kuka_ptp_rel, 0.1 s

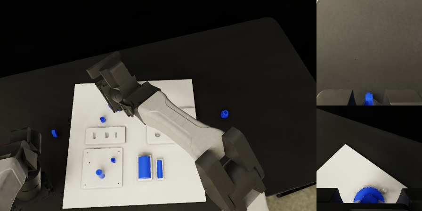R joints 25 138 114 -22 2 2, 548 6 37, 65 27 -71, 38 -92 0, 30. L joints -3 112 80 -67 -21 -114, 336 252 24, -13 36 -92, 95 32 -1, 10. Camera 146 -5 777, 42 -12 -90, -29 -96 0

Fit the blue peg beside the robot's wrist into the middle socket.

R: PTP_REL {A1 -0.03, A2 0.71, A3 1.13, A4 -0.93, A5 -0.10, A6 0.04}
R: GRIP(16.1)
L: GRIP(0.0)
